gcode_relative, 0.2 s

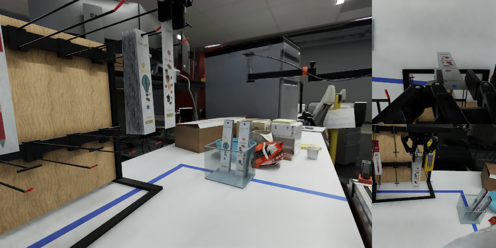R 381 140 396, 0 1 -100, -9 100 1, 33. Camera 191 398 267, 54 -83 -13, -84 -54 -2

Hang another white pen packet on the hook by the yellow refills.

G91 G1 X0.8 Y0.3 Z-0.4 A0.0 B0.0 C0.0 S0.1
